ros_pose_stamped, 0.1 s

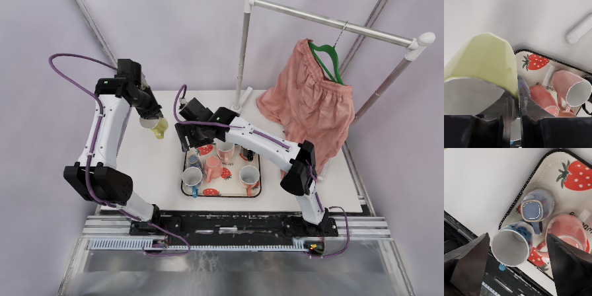R 264 154 211, 33 52 -79, 51 -80 -31, 66. L 365 277 269, 51 -5 -86, 35 -90 26, 7. Camera -112 16 856, 49 3 -87, 1 -100 -3
right_pose: {position: {x: 0.2641, y: 0.1538, z: 0.2108}, orientation: {x: -0.920, y: -0.221, z: -0.235, w: 0.224}}
right_gripper: {position: 0.0662}
left_pose: {position: {x: 0.3652, y: 0.2767, z: 0.2692}, orientation: {x: 0.941, y: 0.210, z: 0.251, w: 0.084}}
left_gripper: {position: 0.0070}

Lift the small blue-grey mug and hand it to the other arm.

right_pose: {position: {x: 0.2721, y: 0.1524, z: 0.1653}, orientation: {x: -0.926, y: -0.251, z: -0.263, w: 0.100}}
left_pose: {position: {x: 0.3565, y: 0.2948, z: 0.2639}, orientation: {x: 0.948, y: 0.237, z: 0.211, w: 0.023}}
left_gripper: {position: 0.0000}
